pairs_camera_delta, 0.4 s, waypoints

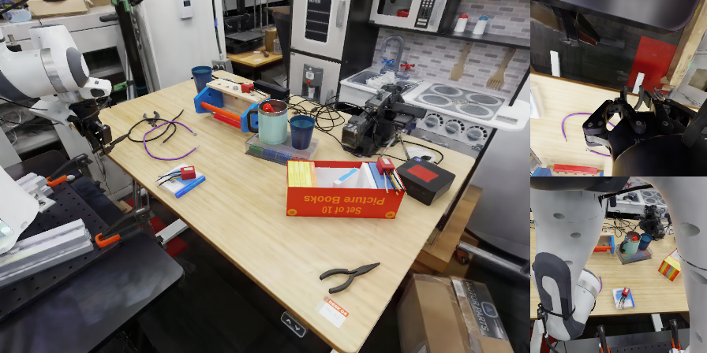R -502 -86 904, 1 77 64, -88 -30 37, 46. Camera 533, -1 -78 -63

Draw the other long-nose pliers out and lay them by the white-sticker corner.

position x=+6 y=-12 z=-16 rotation rx=-1.2 ry=-1.0 rz=-0.7 grip=-41
